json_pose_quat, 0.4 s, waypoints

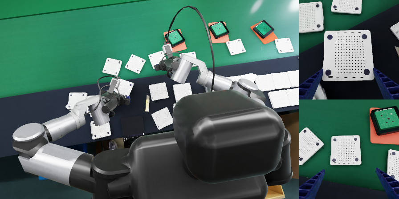R 515 -71 90, 60 11 -79, 18 -98 -1, 103. L 372 219 64, 49 -29 -82, -48 -87 2, 100. Camera 74 106 1022, 24 -5 -97, -17 -99 1
{"right": {"position": [0.515, -0.071, 0.090], "rotation": [0.031, -0.943, -0.082, -0.321], "gripper": 0.103}, "left": {"position": [0.372, 0.219, 0.064], "rotation": [0.083, 0.925, -0.236, 0.286], "gripper": 0.100}}

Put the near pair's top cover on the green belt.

{"right": {"position": [0.515, -0.072, 0.089], "rotation": [0.036, -0.944, -0.080, -0.319]}, "left": {"position": [0.408, 0.254, 0.064], "rotation": [0.068, 0.936, -0.186, 0.291], "gripper": 0.090}}
